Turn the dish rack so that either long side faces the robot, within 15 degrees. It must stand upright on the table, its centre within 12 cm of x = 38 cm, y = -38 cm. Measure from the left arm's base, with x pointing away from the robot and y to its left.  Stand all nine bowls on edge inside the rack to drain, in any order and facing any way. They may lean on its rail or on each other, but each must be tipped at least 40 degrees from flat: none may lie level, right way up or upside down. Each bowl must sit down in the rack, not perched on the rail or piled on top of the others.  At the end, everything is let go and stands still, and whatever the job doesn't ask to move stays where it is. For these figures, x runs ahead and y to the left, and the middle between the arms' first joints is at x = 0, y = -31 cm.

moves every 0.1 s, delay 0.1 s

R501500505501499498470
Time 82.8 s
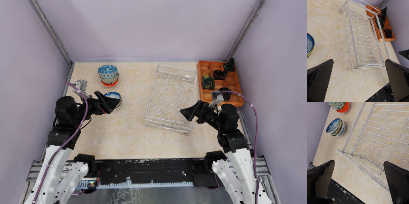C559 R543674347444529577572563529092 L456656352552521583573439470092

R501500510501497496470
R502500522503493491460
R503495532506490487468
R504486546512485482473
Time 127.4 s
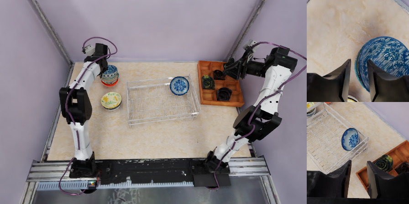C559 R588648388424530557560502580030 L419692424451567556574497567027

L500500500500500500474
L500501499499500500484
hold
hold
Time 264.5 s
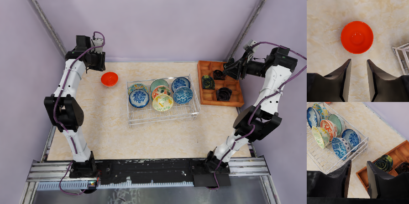C559 R588648388424530557560502580030 L430677417516573566598498478026

L482540522496487486500
L483547523498489488500
L485549522499490489500
L486546522499491490500
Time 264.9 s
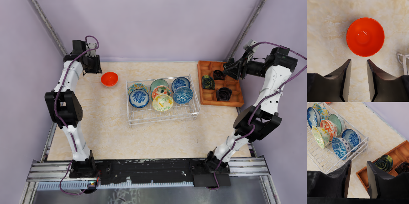C559 R588648388424530557560502580030 L422690420514577563599487494026

L489536522501493492500
L491529521502494493500
L494522517503496494500
L497517515503497495500
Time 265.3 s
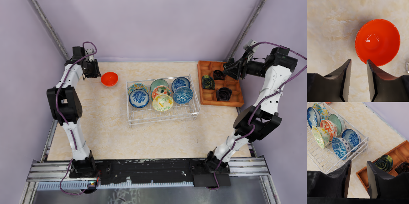C559 R588648388424530557560502580030 L417702424513578561598481503026

L499511512502499496500
L501508510502500496500
L502505508502501497500
L502503508502501497500
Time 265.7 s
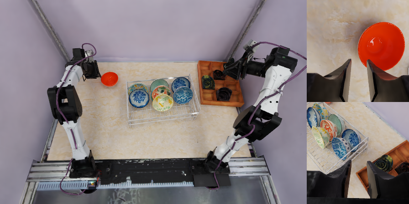C559 R588648388424530557560502580030 L416705425513578562598479505026

L501503508503501497500
L501503508502501497500
L501503507
L501502505
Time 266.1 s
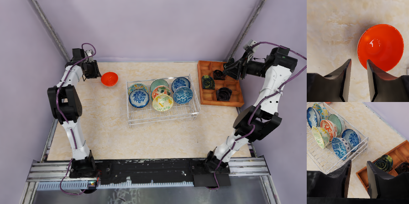C559 R588648388424530557560502580030 L416705426515577563597478504026

L501498504
L501494504
L500492504
L500493503
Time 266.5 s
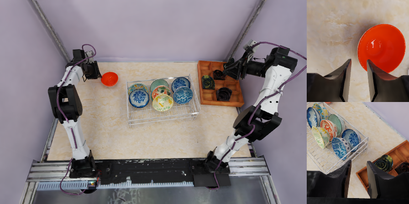C559 R588648388424530557560502580030 L417707426516577562597476504026

L500496501
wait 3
L500501501
L501504503501500500500
L501509506
L502515510502500500500
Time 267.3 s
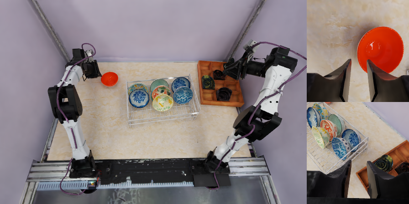C559 R588648388424530557560502580030 L417706427516576564597476504026

L502516508
L504521506
L505521504500500499500
L506519503
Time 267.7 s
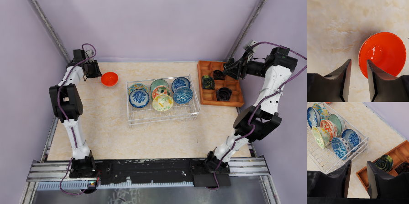C559 R588648388424530557560502580030 L416708430516574565597476503026

L505521500
L506524497
L507527495497500499500
L506526495496500500500
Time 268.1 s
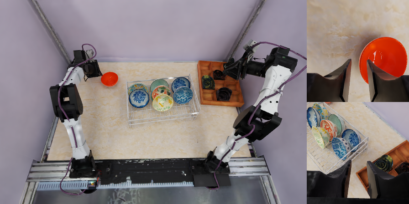C559 R588648388424530557560502580030 L416709432515572568597476503026

L507525494496500500500
L507523495496501500500
L507520495497501500500
L506519494497501500500
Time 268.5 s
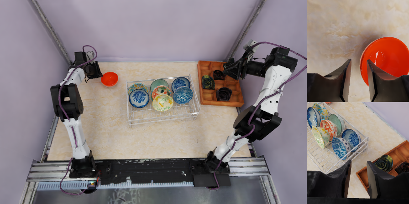C559 R588648388424530557560502580030 L416712432516572568597475504026

L506518493496501500500
L506517493496501500500
L506516493496501500500
L506516493496501500500
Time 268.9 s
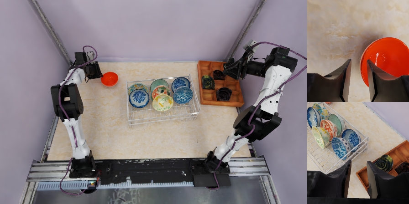C559 R588648388424530557560502580030 L417712432516572568597476504026

L505515494496501500500
L503512495
L501506498
L499501498
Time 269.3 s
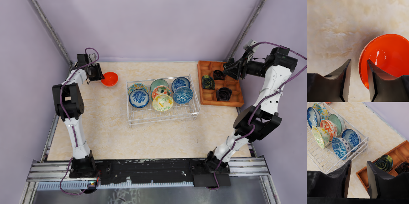C559 R588648388424530557560502580030 L418716431517574565597475504026

hold
hold
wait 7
L499499500500499500475
L500499500500499500475
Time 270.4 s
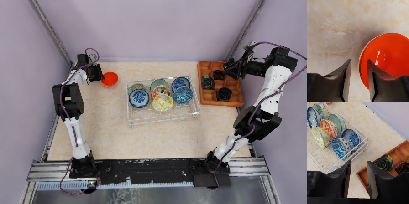C559 R588648388424530557560502580030 L418717430517574565597475504021

L500499500500500500484
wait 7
L500496500
L500493500
L502483499501501501497
L504474498501502501497
L508458494503505503497
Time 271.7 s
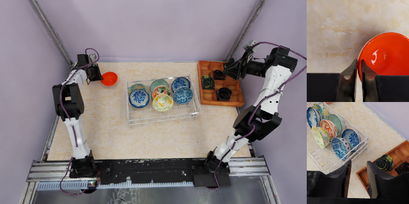C559 R588648388424530557560502580030 L418717430516575565597475504005

L511442492505507504497
L517420490509512506497
L521402491513515508497
L526392488516519510497
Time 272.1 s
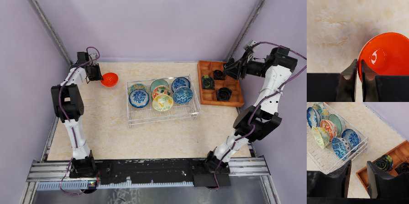C559 R588648388424530557560502580030 L421709426518577561598478499005

L529392483516522510497
L532401476514524511497
L534409472513525512497
L537423467512527513497
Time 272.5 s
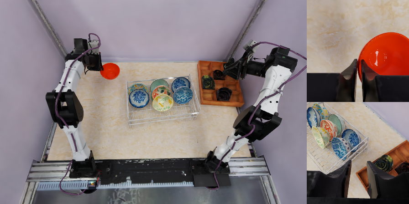C559 R588648388424530557560502580030 L430681422522571567597490478005

L540432464512529514497
L543443460512532515497
L545449460513534516497
L547459458514536517497
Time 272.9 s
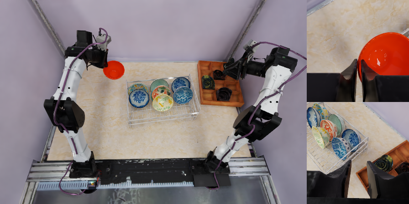C559 R588648388424530557560502580030 L442665413531570565588505453005

L549465457516537517497
L550471456516538518497
L550478455515538518497
L549483458515538519497
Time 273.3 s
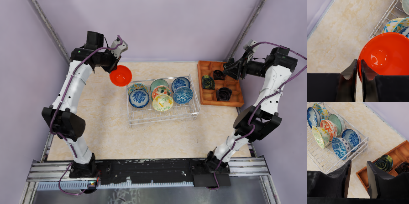C559 R588648388424530557560502580030 L459657400542569559563524427005

L547487459515537520497
L544490460515535520497
L542490461515534520497
L537495464514531518497
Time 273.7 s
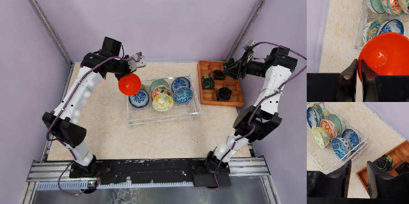C559 R588648388424530557560502580030 L477656387550572548526541412005

L532501468513528517497
L525512474511523514497
L521520479509519512497
L517529486508514509497
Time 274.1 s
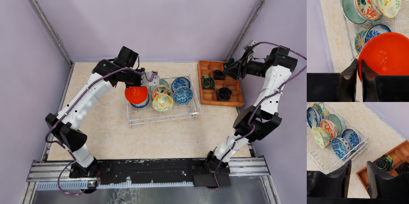C559 R588648388424530557560502580030 L489660375551578538492548413005

L517532493508511506497
L516532498508508503497
L515528502509506500497
L515520505509505498497
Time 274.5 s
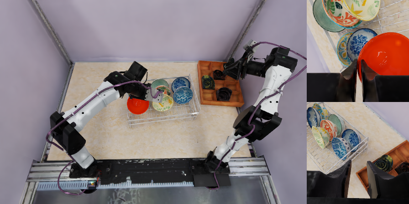C559 R588648388424530557560502580030 L492676369545584530476544413005

L514513506509504497497
L514502508509503496497
L512498507508503496497
L509493507507502496497
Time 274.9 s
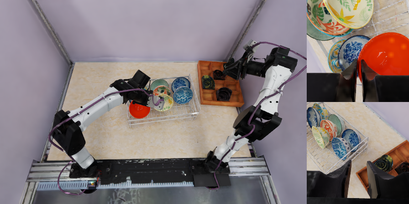C559 R588648388424530557560502580030 L495685368545584530472545415005

L507491506506501496497
L506490505506501497497
L505490505505501497497
L504490504505501497497
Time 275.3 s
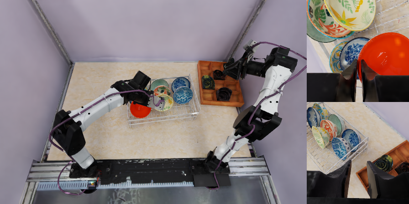C559 R588648388424530557560502580030 L495686369546583531472547416005

L504490504505501497497
L503491503504501498497
L503492502503501498497
L502494501
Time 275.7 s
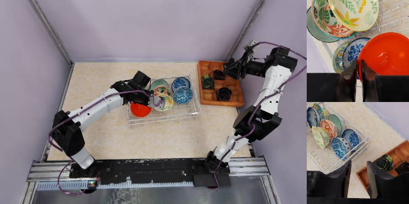C559 R588648388424530557560502580030 L496685369547582533473550418005

L501497501
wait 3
L500502500
L500505501500501499497
L499512502501502498497
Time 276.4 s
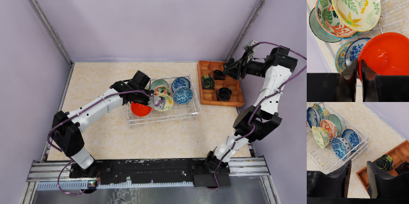C559 R588648388424530557560502580030 L496684370548581534472551419005

L498518502501503497497
L498521502500503497497
L498517505500502497497
L499511508500501497497
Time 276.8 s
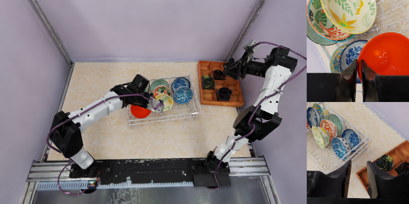C559 R588648388424530557560502580030 L496689369549580534470552420005

L499509507500501497497
L499510505
L498513504
L497513503
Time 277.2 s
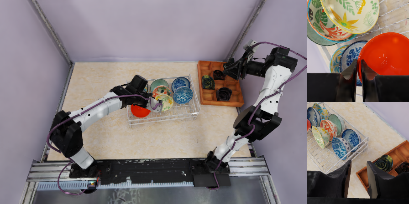C559 R588648388424530557560502580030 L496691371551579535471554421005

L498512503
L498513503
L498511502
L498510502
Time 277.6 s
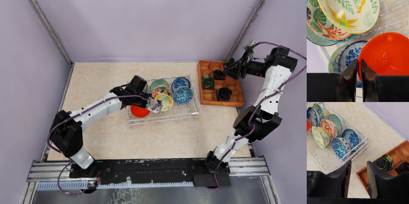C559 R588648388424530557560502580030 L495692371551578535471554421005

L498510501
L498510500497500500497
L498510500497500500497
L498510500497500500497
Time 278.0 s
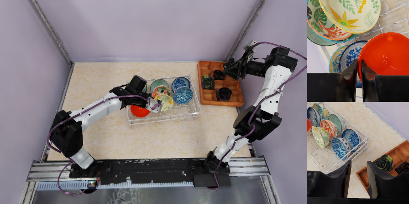C559 R588648388424530557560502580030 L495692372552578535471555421005

L498509500497500500497
L499508500
L500506500
L501506499
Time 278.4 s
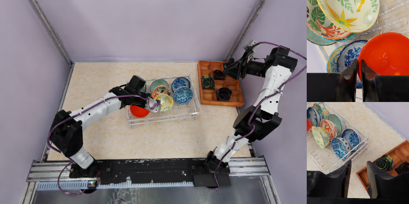C559 R588648388424530557560502580030 L494693372552578534472554421005

L501505500
L500504500
L500502500
hold
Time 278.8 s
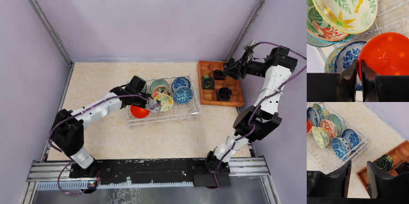C559 R588648388424530557560502580030 L495694372552579533471553420005

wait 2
L500499500500499500523
L500499500500499500523
L500499500500500500519
hold
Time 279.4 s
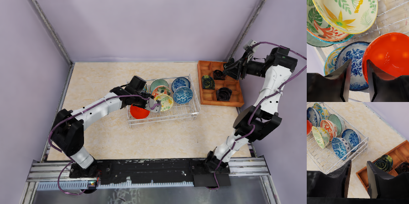C559 R588648388424530557560502580030 L495694372552579533471553420026

hold
hold
hold
hold
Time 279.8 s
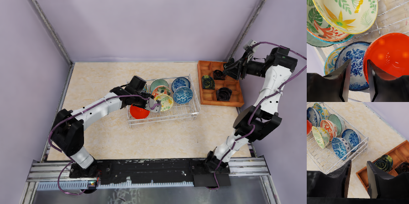C559 R588648388424530557560502580030 L495694372552579533471553420026

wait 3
L500498498
L500495496
L501490493
L501484490
L496475487
L491465486
L479457485
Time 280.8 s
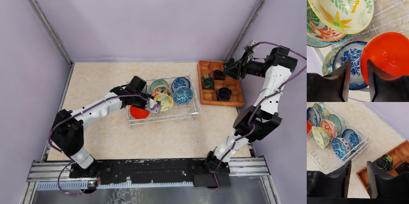C559 R588648388424530557560502580030 L494694370551580531470551419026

L468454486502498499500
L452457487
L440462490
L428468491
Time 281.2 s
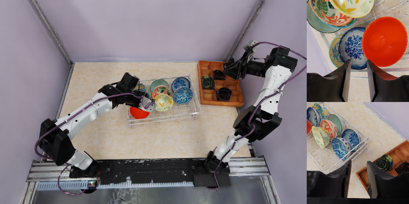C559 R588648388424530557560502580030 L485682367551578535473553420026

L424472489499503500500
L428477487499505500500
L436480486498507500500
L452483485498508499500
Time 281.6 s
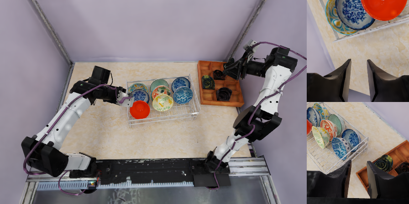C559 R588648388424530557560502580030 L459674368549578538477554419026

L463485485498509499500
L477489484498508498500
L486490485499508498500
L497493487499507498500
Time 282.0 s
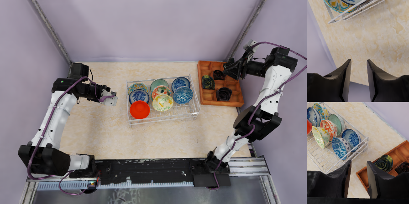C559 R588648388424530557560502580030 L445670366549579536475553419026

L502494490499505498500
L504494492499504498500
L504494493499503498500
L504495494
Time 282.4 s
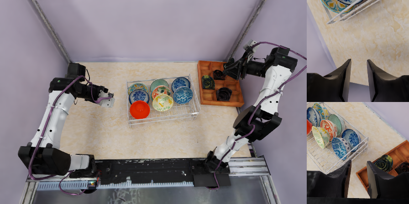C559 R588648388424530557560502580030 L444670365551579534472553420026

L503496494
L502497495
L501498496
L501498498
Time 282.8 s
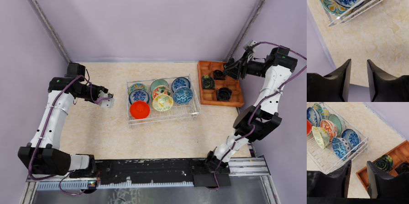C559 R588648388424530557560502580030 L445669364552579533472552420026

hold
hold
hold
hold
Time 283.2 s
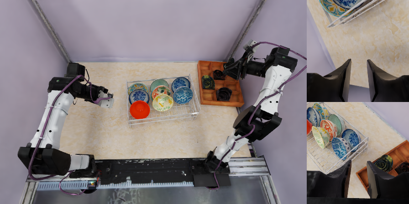C559 R588648388424530557560502580030 L445669363553579532472552419026

hold
hold
hold
hold
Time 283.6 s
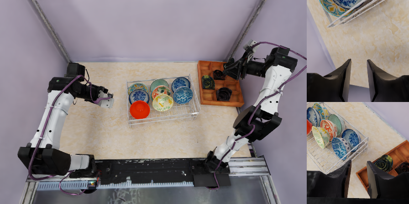C559 R588648388424530557560502580030 L445669363553579532472552419026

hold
hold
hold
hold
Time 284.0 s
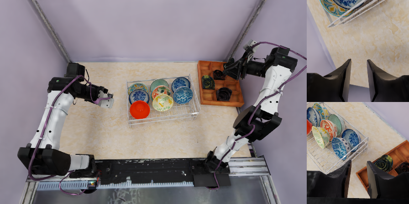C559 R588648388424530557560502580030 L445669363553578532472552420026

hold
hold
hold
hold
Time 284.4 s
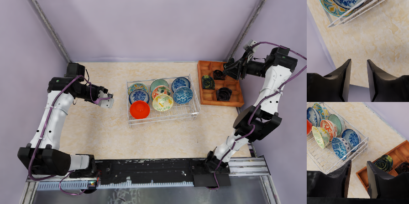C559 R588648388424530557560502580030 L445669363553578532472552420026

done
